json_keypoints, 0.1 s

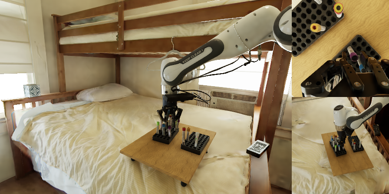R 650 -39 292, -11 2 -99, 47 88 -4, 34. Camera 194 599 617, 69 -69 -22, -70 -71 3
{"arm": {"points": [663.1, -41.5, 411.6, 637.4, -63.5, 293.2, 662.8, -15.4, 291.3]}}

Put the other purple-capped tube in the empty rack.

{"arm": {"points": [658.9, -41.0, 409.8, 636.4, -63.9, 291.1, 661.5, -16.2, 289.4]}}
